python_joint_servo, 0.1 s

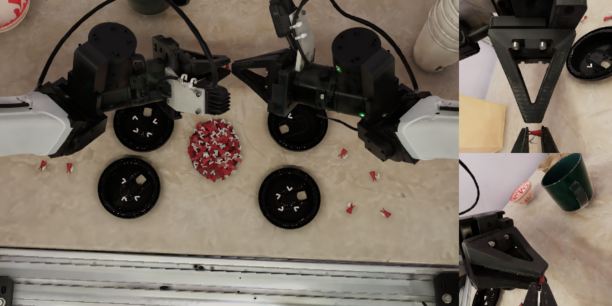R joints 41 110 46 44 -26 32, 315 -25 93, 35 88 -31, 62 -47 -63, 5. L joints -43 114 51 42 26 58, 321 5 84, 32 -89 -33, -71 1 -71, 13. Camera 1 6 860, 24 -2 -97, -1 -100 1
right.servo_j([0.719, 1.923, 0.799, 0.775, -0.450, 0.558])
right.gripper.move(0.005)
left.servo_j([-0.743, 1.998, 0.893, 0.731, 0.448, 1.020])
left.gripper.move(0.013)

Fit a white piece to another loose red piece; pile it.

right.servo_j([0.725, 1.928, 0.805, 0.778, -0.439, 0.557])
right.gripper.move(0.002)
left.gripper.move(0.010)
